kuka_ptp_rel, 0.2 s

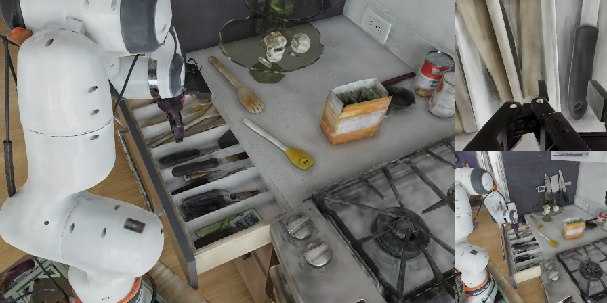R joints 26 17 6 -135 -9 152 -111, 434 265 -80, 1 -5 -100, -50 -86 4, 40. Camera -99 -367 762, 51 42 -75, 65 -76 1

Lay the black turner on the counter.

PTP_REL {A1 -0.62, A2 -2.07, A3 1.02, A4 -4.24, A5 2.43, A6 2.66, A7 -0.79}
GRIP(39.8)
